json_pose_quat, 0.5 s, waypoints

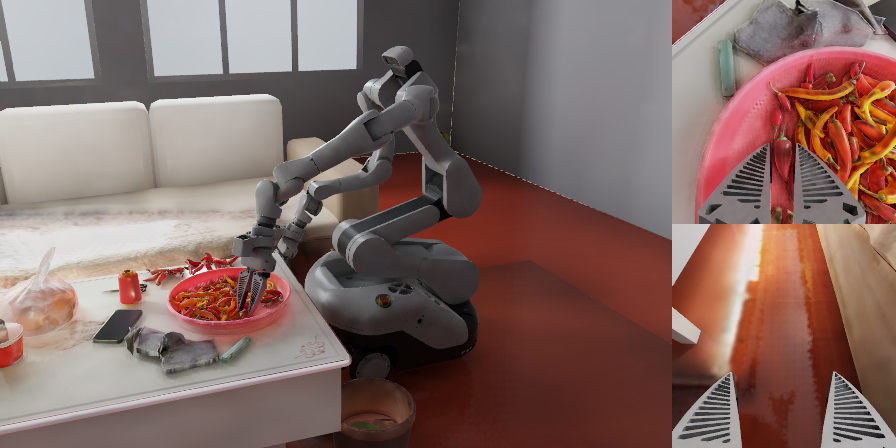R 436 -228 -184, 51 0 -86, 2 -100 2, 119. L 662 409 34, 32 21 -93, 56 -83 0, 30. Base. Camera 948 1907 836, -33 -88 -34, -94 35 0
{"right": {"position": [0.436, -0.228, -0.184], "rotation": [0.005, 0.964, 0.012, 0.266], "gripper": 0.119}, "left": {"position": [0.662, 0.409, 0.034], "rotation": [0.054, -0.938, -0.287, -0.185], "gripper": 0.030}, "base": [0.000, 0.000, 0.000]}

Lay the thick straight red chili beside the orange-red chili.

{"left": {"position": [0.665, 0.409, 0.024], "rotation": [0.056, -0.940, -0.282, -0.183], "gripper": 0.025}, "base": [0.000, 0.000, 0.001]}
